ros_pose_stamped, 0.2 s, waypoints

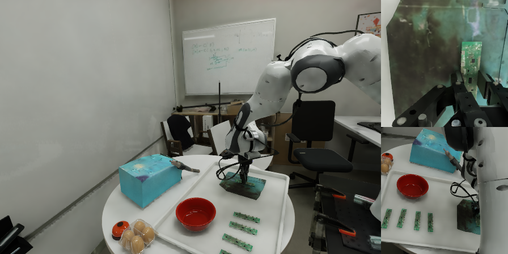R 526 -154 22, 0 0 -100, 3 -100 0, 25. Camera 302 740 590, 50 -82 -27, -86 -51 -5
pose: {position: {x: 0.5264, y: -0.1538, z: 0.0218}, orientation: {x: 1.000, y: 0.015, z: 0.002, w: 0.002}}
gripper: {position: 0.0255}

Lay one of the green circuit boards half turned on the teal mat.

pose: {position: {x: 0.5257, y: -0.1526, z: 0.0229}, orientation: {x: 1.000, y: 0.015, z: 0.001, w: 0.000}}
gripper: {position: 0.0005}
